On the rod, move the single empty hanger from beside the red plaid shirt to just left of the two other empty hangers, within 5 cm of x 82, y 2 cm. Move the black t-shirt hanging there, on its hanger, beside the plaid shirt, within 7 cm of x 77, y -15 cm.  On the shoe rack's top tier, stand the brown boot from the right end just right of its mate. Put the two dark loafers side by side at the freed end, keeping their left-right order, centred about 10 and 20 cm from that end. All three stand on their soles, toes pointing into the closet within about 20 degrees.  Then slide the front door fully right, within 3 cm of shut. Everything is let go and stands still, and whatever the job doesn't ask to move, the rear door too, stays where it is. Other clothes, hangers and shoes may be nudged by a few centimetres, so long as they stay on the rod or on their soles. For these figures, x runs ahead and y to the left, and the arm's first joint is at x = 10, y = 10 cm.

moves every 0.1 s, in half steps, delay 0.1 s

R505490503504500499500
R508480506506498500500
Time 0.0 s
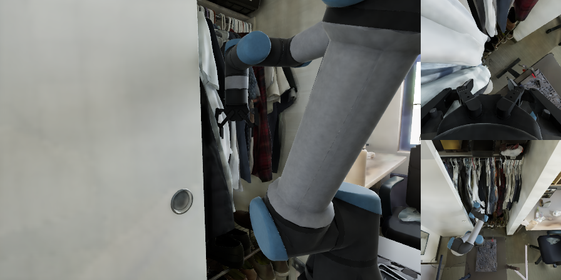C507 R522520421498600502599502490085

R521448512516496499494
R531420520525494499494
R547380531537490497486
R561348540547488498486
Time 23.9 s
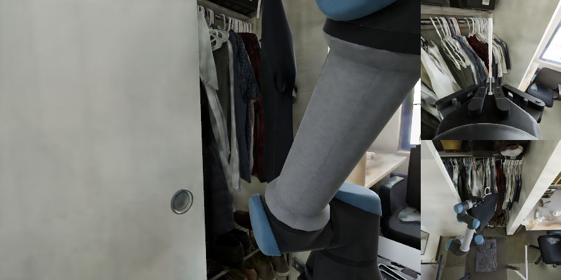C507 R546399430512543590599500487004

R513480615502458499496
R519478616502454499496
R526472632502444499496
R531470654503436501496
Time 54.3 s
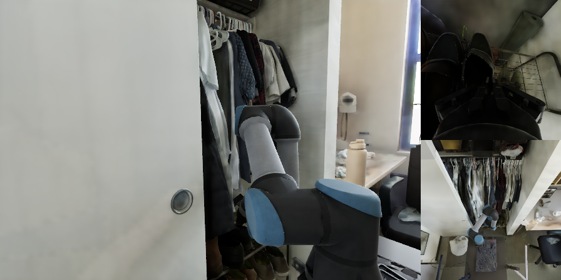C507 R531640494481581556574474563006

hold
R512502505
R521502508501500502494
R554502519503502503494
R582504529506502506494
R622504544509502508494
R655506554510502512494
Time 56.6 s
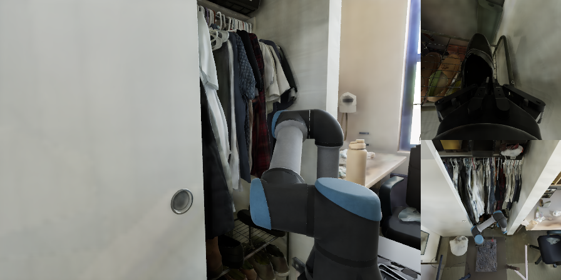C507 R584643526478576561577475559013

R499508496
R499506496
R499504496
hold
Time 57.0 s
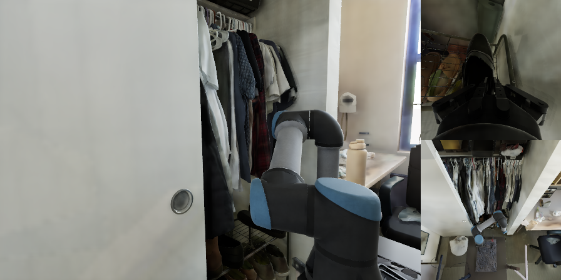C507 R584644526478576561577475559014

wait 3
R500490494
R503480489
R505454475502500499508
R508430464502500499507
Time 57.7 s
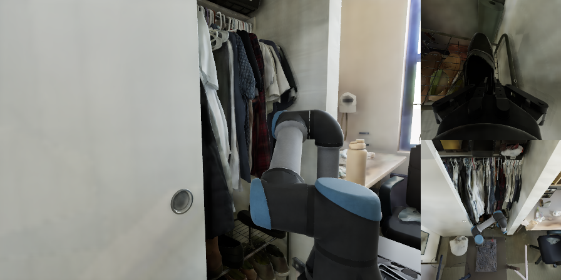C507 R584644525478577560577476559014

R510408445502500499508
R512394429502500499508
R499398423
R487408418500500500500
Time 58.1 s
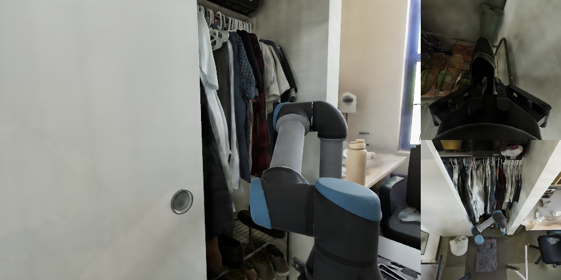C507 R585635519478577560577476559021

R456430419497498503500
R429448421495496504500
R392464414491494505508
R359474410487492506508
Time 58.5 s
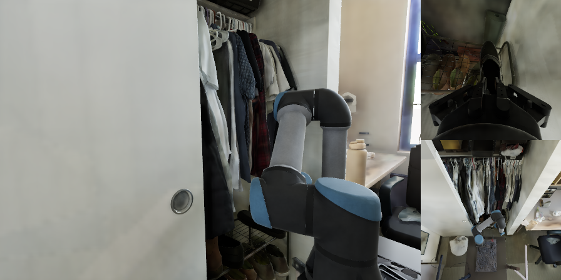C507 R580627509476577559576477560022

R335480401485490507512
R321482395486490509512
R319478382487492506506
R322472373491494505500
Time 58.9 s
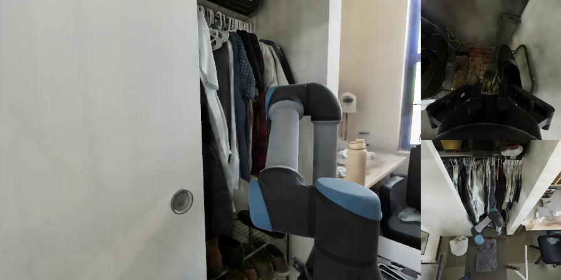C507 R559625495471580552574485565033

R333468361495496504500
R341468353
R362474359
R379480368
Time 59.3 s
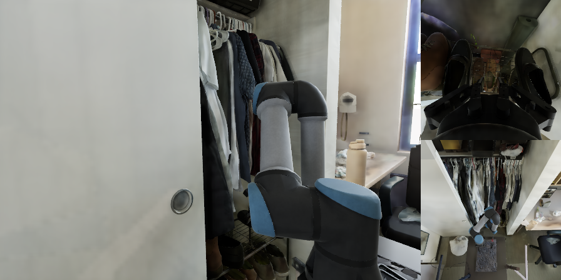C507 R541623480469581549573487567034

R409488394
R433492418
R459496448
R476496470
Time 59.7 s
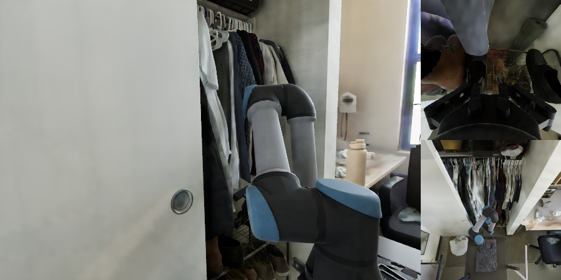C507 R529621467469581549573487567034

R487498485
R494498494
R497498497
hold
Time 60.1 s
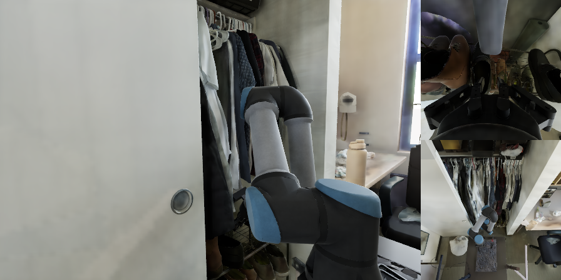C507 R526621464469581549573487567034

hold
hold
hold
hold
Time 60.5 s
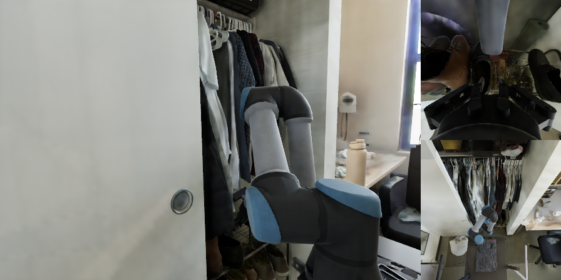C507 R526621464469581550573487567034

R497508505497500499500
R493516511
R482540524494500494500
R474562537488500489500
R465584549485500486493
R459598557482500483493
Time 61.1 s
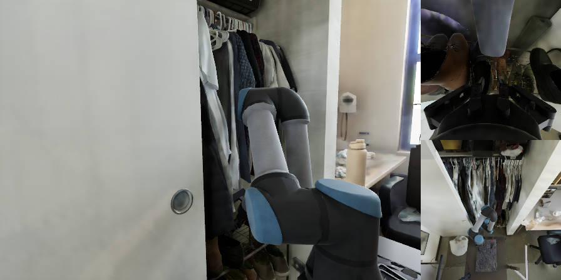C507 R525625466471583548573487567034

R460594554485500486487
R465588549488500489487
R471578542491500492487
R478570536494500495488
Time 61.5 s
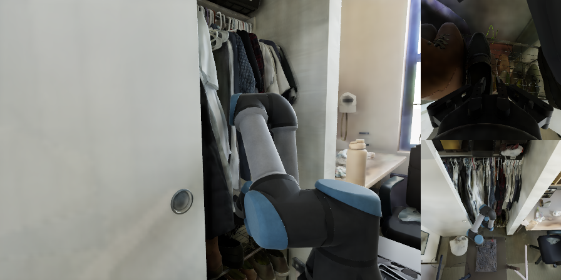C507 R520636472476587542572487568025

R482560531497500499493
R487552525499500498494
R491536518500500500493
R493524513500500500494
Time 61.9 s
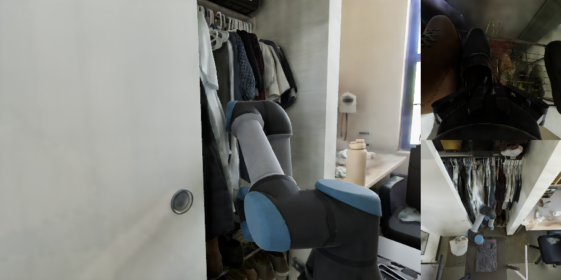C507 R518644476477588541572487568015

R497514509500500500485
R498508507500500500485
R499504504500500500490
R499502504500500500491
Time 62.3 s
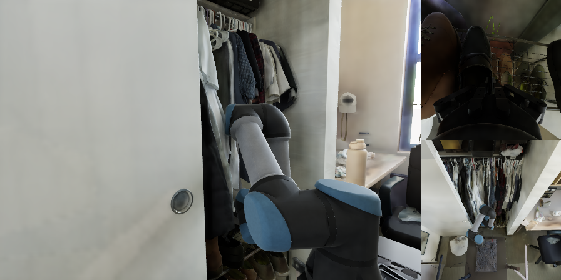C507 R517645477477588541572487568008

R501492504501500502494
R502480506503498503494
R504470505504498505494
R504460507504496505494
R504464507504498505494
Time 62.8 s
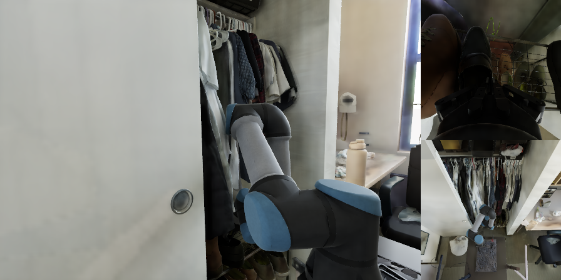C507 R517644477476588541572488568006

R502472508
R502480508
R502486506
R502490506
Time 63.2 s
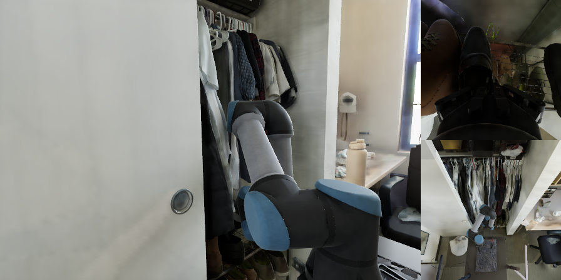C507 R518642477475587542572488569006

R502492506
R501492504
R501494504
hold
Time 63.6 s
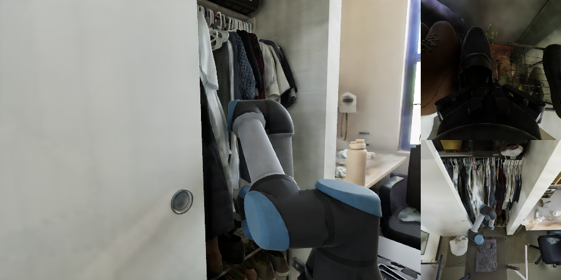C507 R518641478474587542572488569006

hold
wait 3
R508502504
R518502509
R544502526
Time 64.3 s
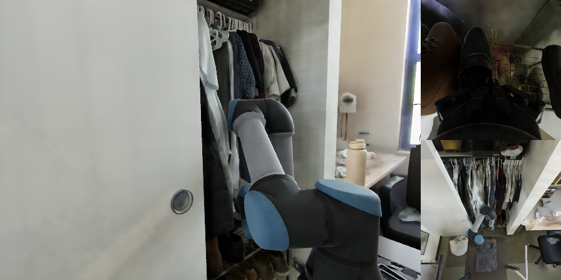C507 R518640478474587542572488569006

R569502539502502499494
R604500564503504501494
R632500582503506501494
R656500598503508503494
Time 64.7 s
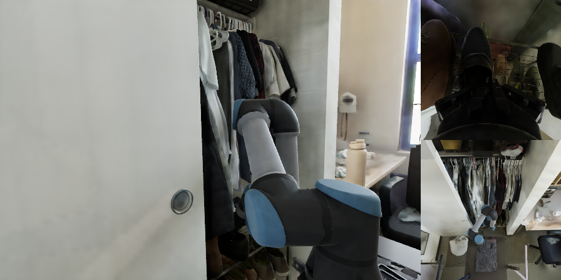C507 R527641483474587543573488568006

R670502610503508503494
R672504616503508503494
R671506619505508503494
R651506608505508503494
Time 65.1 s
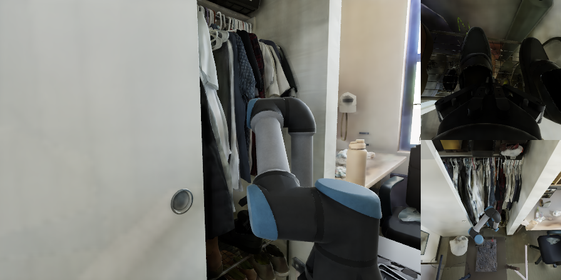C507 R544641494475586544575488566006

R633508597505508503494
R597512577500506500494
R567518561
R540522548495502497494
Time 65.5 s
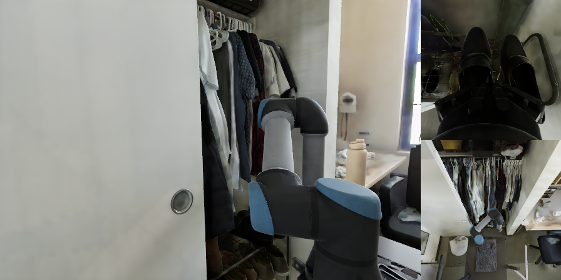C507 R562641507476585547577488563006

R523524539494500495494
R512522526494500495494
R507518515
R502514508497500497514
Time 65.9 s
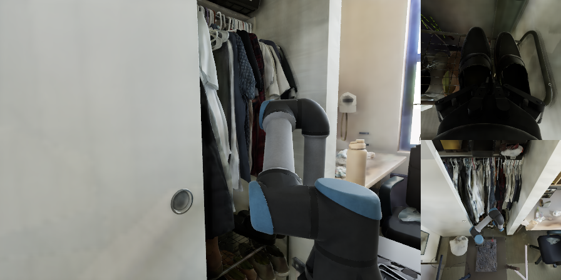C507 R565643512477586545577488563006

R499510503497500499508
R498508501497500499508
R497506499498500501508
R497506499
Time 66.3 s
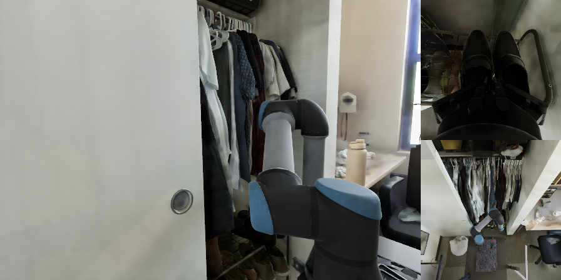C507 R565644512478587544577488563015

R499504498
hold
hold
hold
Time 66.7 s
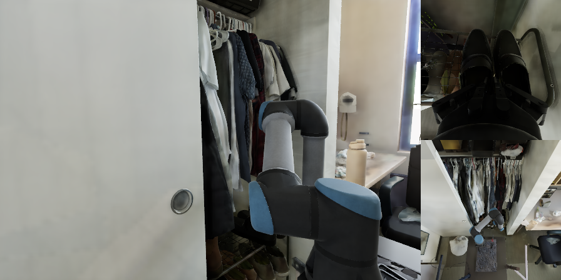C507 R564645512477587544577488563014

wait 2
R503488495503500501500
R504478492506500505500
R509454481511498509506
R514432472516498512506
R525424446516498510506
R537424424513500507506
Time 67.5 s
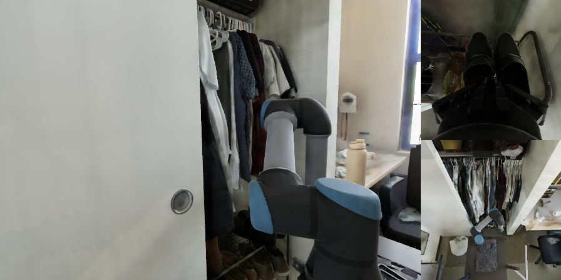C507 R565640509474584547577489563018

R550416390506500500500
R558410363503498495500
R558388350500494492491
R554368345498488488491
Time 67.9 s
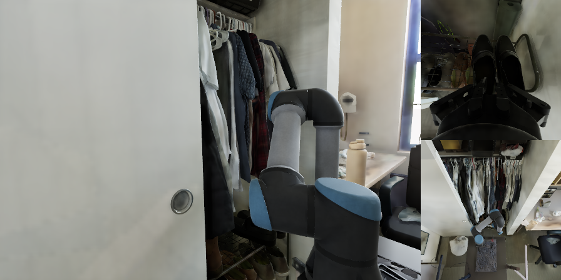C507 R571631496473583549577488563020

R545346348500480485482
R533332351498474482482
R515320361501464475488
R499314368503458470490
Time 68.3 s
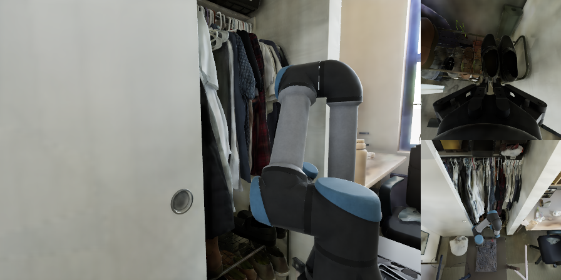C507 R576615480474585546572485568007

R477308379505448461500
R459306389507440456500
R443308392507430450500
R433310393508424445500
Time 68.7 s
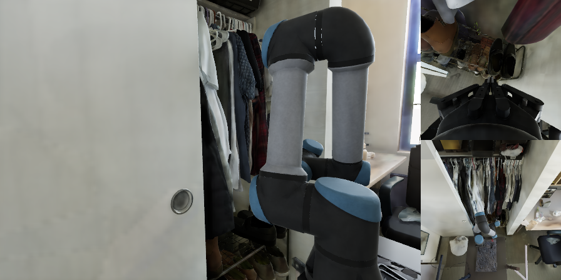C507 R575592466478588543554474580001

R420318385509416441499
R411326377510410438499
R400342366511402434499
R393354357510396432499
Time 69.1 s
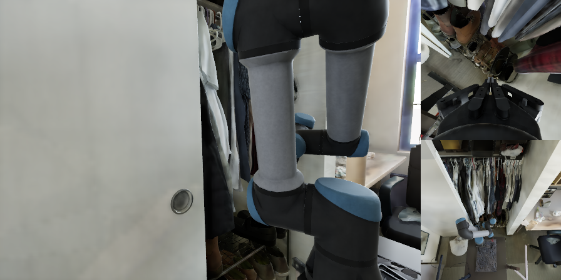C507 R566570453485591540517463591001

R386370349512390429499
R382380344511388427499
R381394340513384427499
R382404338513382427499
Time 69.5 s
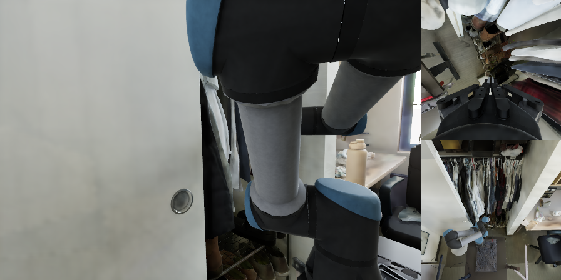C507 R552554436493592539465462586001

R386418336513380429499
R389428338512378429499
R393440338512378431499
R397448337513376433499
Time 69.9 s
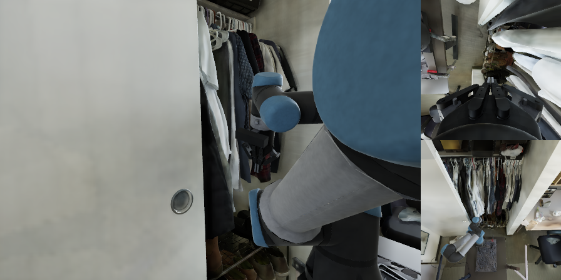C507 R536543414501591541416479549001

R393456338513378435499
R387460338514378437499
R371468341516386443499
R357474343517392448499
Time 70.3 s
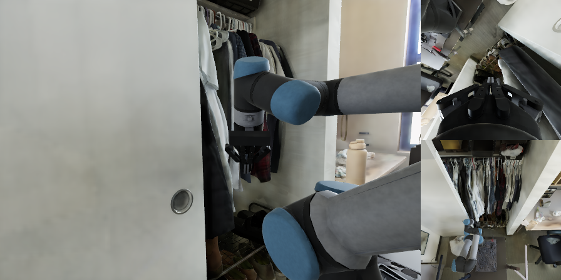C507 R523539394503589546400503501001

R344482349519400454499
R335488354521408460499
R346494370519420467499
R357496385519432473499
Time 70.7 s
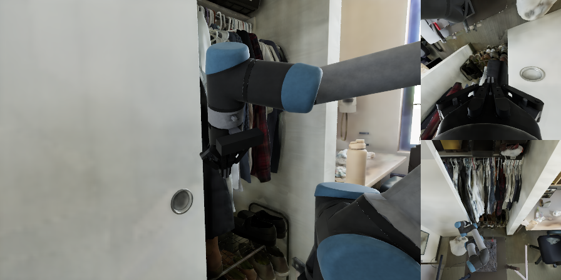C507 R504537377499585553410523462001

R389496411515448481499
R414496432510462486499
R445496456508476491499
R467496475505486496499
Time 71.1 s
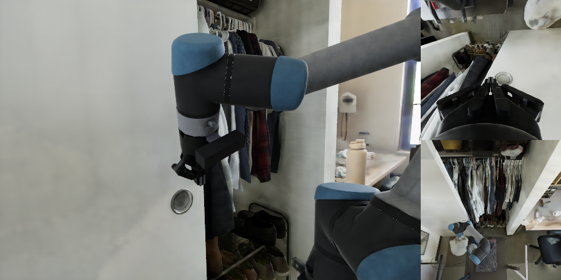C507 R493537368495582557421532447001

R481496487502492499499
R489494493
R495494497
R496494499
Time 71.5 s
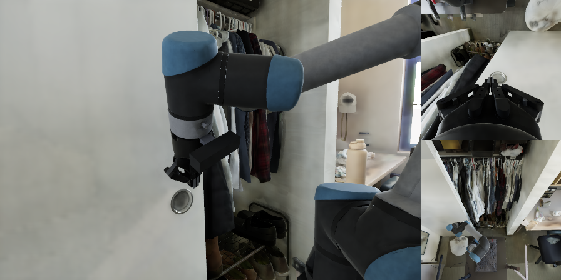C507 R490537365494582557424534444001

R497496499
R497496499
hold
hold
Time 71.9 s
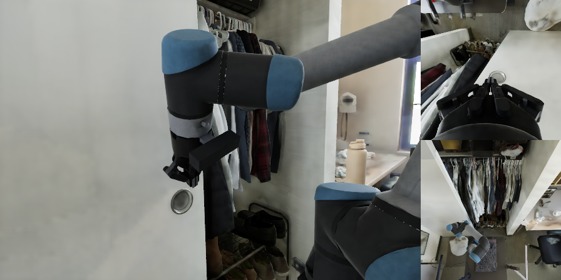C507 R489536365493582557424533444001

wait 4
R501506502
R499510504
R495524510497500497499
R492538515496500495499
R488556521493500492499
R483570526491500490499
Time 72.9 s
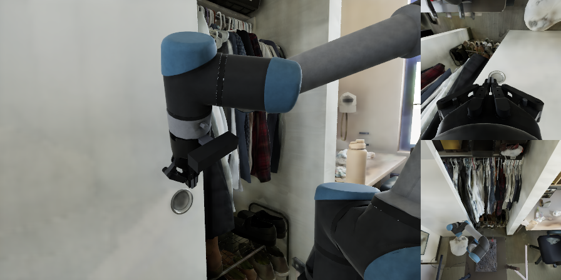C507 R488539366494582557425533443001

R482574531491500490499
R483574533491500490499
R486562536491500492499
R489552539494500494499
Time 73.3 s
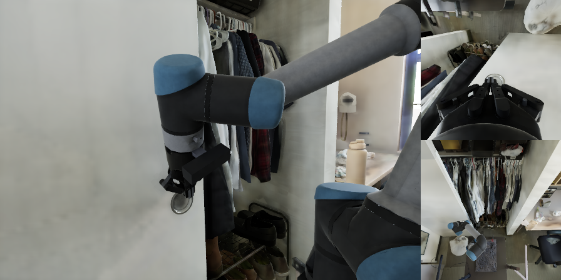C507 R486547370496584554426534442001

R497538537494502495499
R506528532
R513520527
R520514523
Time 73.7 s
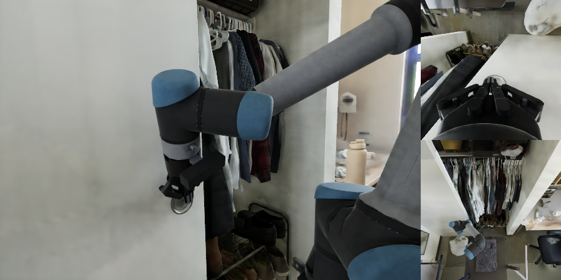C507 R485550373498585552426533442001

R524510522
R526508521
R531506524
R539506530
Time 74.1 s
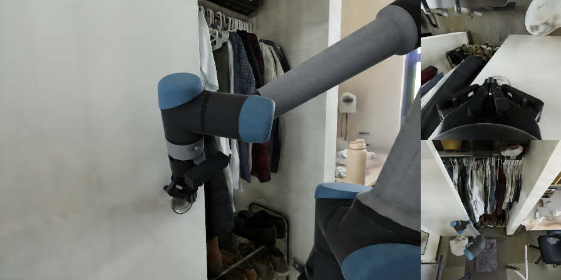C507 R488551376498586552426533442001

R552506540
R564506549
R577506560
R588506567
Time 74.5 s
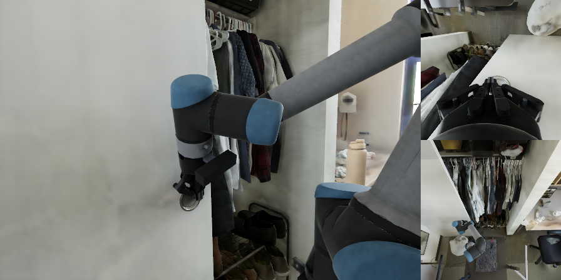C507 R492551380498586551426533442001

R594506573
R599506576
R600506578
R602506577
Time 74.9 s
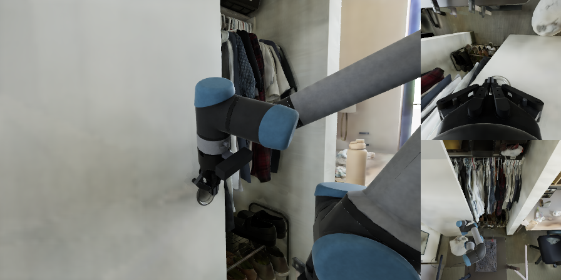C507 R504551390498586551426533442001

R602506577
R602504577
R602504577
R602504577
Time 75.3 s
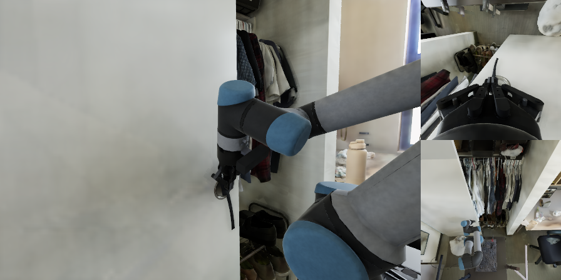C507 R515551398498586551426533442001

R602506577
R602506577
R599506576
R599504576
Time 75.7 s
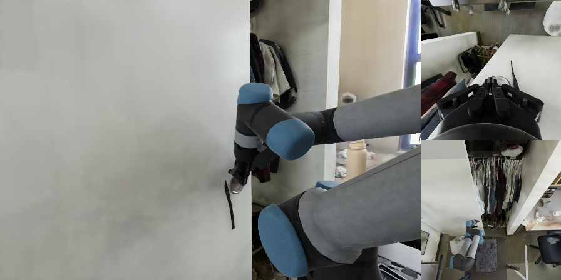C507 R526551407498586551426533442001

R599504576
R601504575
R602504577
R602506577
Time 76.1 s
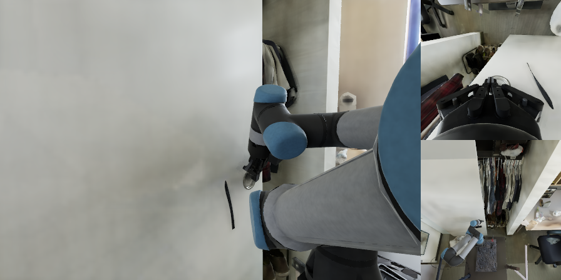C507 R538551416498586551426533442001

R602506577
R601504575
R601504575
R601504575
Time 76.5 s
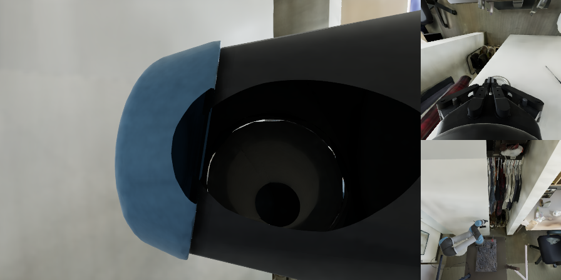C507 R550552426498586552426534442001

R602504577
R602502577
R602502577
R602502577
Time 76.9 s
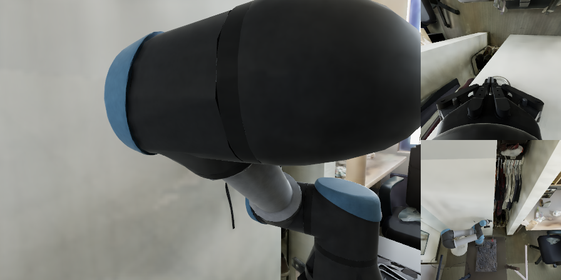C507 R561552435498586552426534442001

R602502577
R602502577
R602502579
R602502579
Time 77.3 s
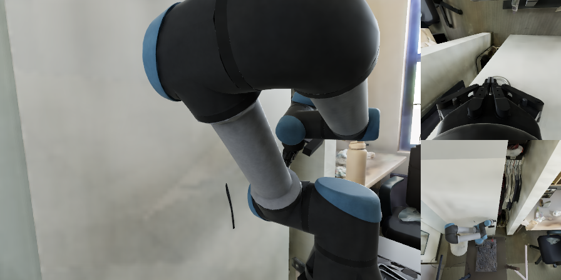C507 R574552445498586552426534442001

R602504579
R602504579
R602504579
R602502579
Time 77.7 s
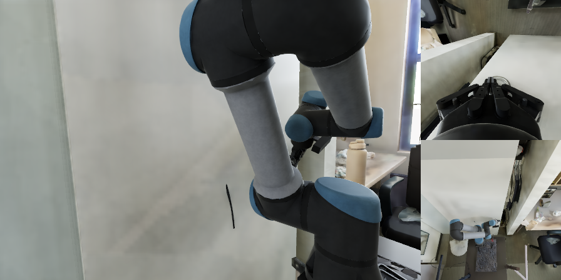C507 R586552455498586551426534442001

R602502577
R602502577
R602502577
R602502579
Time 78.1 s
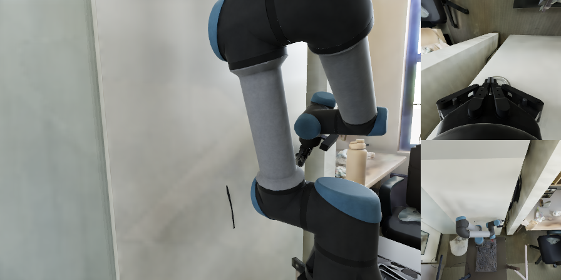C507 R598552464498586551426533442001

R602504579
R602504579
R599504576
R595504571
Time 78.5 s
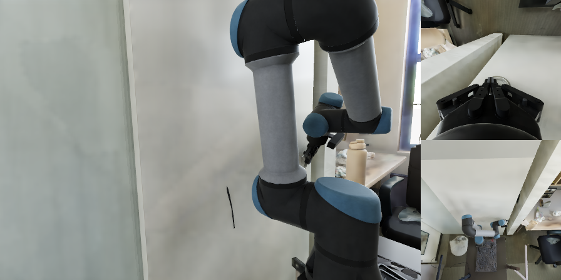C507 R609552473498586551426533442001

R582502562
R574502555
R557502541
R543502531
